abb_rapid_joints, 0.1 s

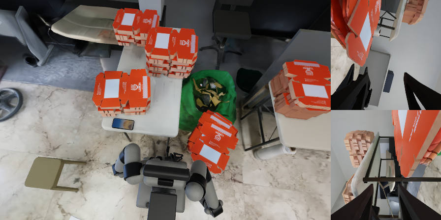R joints 50 47 -18 -83 116 -7 -76, 129 -243 -173, 99 10 2, 2 2 -100, 35. L joints 12 35 -60 -87 91 12 -34, 168 -123 -104, 33 -94 -7, 24 1 97, 52. Camera -35 14 1244, 41 2 -91, 10 -99 2
T_ROB_R: MoveAbsJ [50.0,47.3,-18.0,-83.0,115.8,-7.4,-76.3], vmax, fine, tool0;
T_ROB_R: g_MoveTo 35.2;
T_ROB_L: MoveAbsJ [12.4,35.1,-59.9,-86.8,91.2,12.3,-34.3], vmax, fine, tool0;
T_ROB_L: g_MoveTo 51.5;

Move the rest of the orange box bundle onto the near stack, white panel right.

T_ROB_R: MoveAbsJ [50.0,43.0,-18.6,-82.3,117.1,-11.4,-70.9], vmax, fine, tool0;
T_ROB_R: g_MoveTo 35.0;
T_ROB_L: g_MoveTo 52.6;
